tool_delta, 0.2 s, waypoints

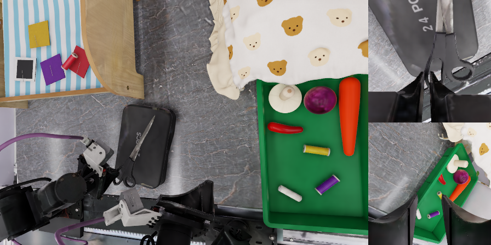R -104 460 -136, -2 69 73, 53 -61 59, 37. L -371 559 -139, 27 91 30, 86 -8 -51, 7. Camera 675, -29 96 0, 96 29 0

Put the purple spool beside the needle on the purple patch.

R455507509500485519501 L496494523518501483493
